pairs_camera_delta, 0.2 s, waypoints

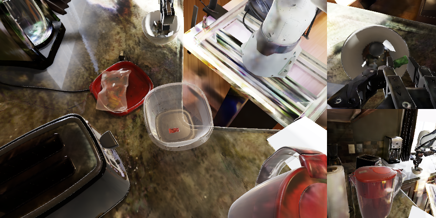R 4 -251 635, 0 44 90, 14 89 -44, 27. Camera 554, 0 -45 -89

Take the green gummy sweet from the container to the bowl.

position x=-10 y=-21 z=+15 rotation rx=-0.3 ry=-0.7 rz=-1.4 grip=-27
